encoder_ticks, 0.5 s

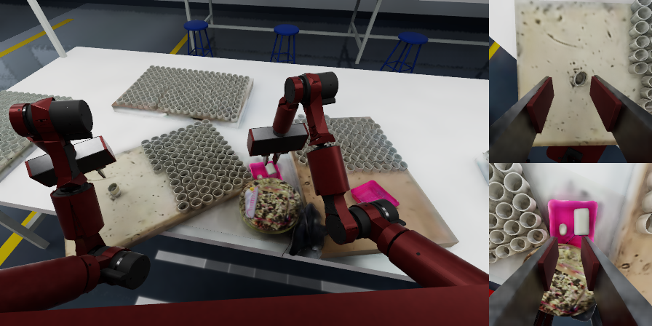R joints 153 -107 -92 -63 -5 116 4, 595 -112 120, 18 7 -98, 16 -99 -4, 25. L joints -120 -110 100 -118 36 131 -18, 529 407 151, 31 16 -94, 49 -87 1, 41. Torso joints 567. Base. Head -3 48. Camera 94 -3 673, 67 -4 -75, -5 -100 0
3785,827,997,1327,1990,3365,2095,25,679,797,3185,701,2454,3538,1842,41,567,0,0,2048,2013,2595

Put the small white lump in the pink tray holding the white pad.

3798,831,1021,1288,1969,3410,2071,24,679,797,3185,701,2454,3538,1842,41,567,0,0,2048,2015,2593
